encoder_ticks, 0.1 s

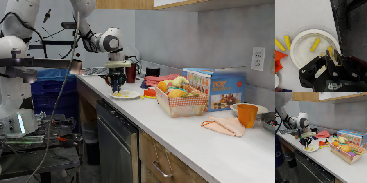R joints 0 18 25 -127 -13 144 -41, 491 238 45, -1 0 -100, -97 24 1, 20. Camera 90 -1118 372, 36 91 -23, 93 -37 0
2052,2257,2334,597,1895,3684,1577,20

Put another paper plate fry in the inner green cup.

2050,2260,2338,604,1896,3679,1578,20
